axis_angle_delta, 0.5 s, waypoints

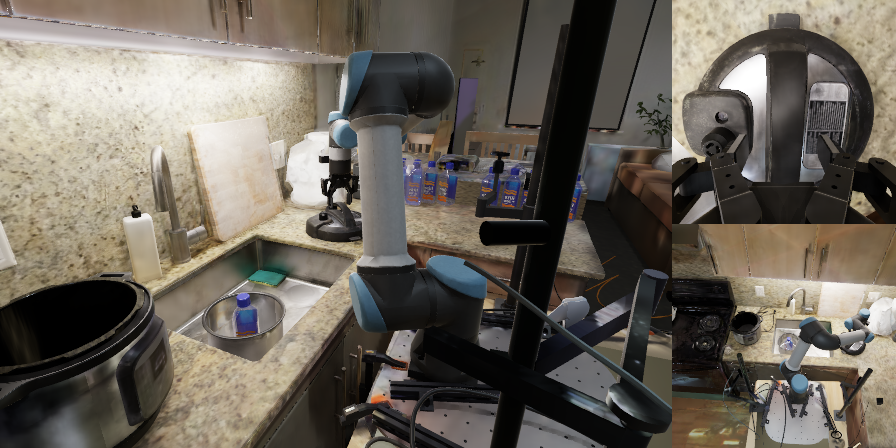R 420 -469 259, 0 0 -100, -68 -73 0, 61. Camera -6 681 661, 33 -87 -37, -93 -36 0

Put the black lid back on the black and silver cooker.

position: 0.0 0.0 0.0; gripper: 2.0
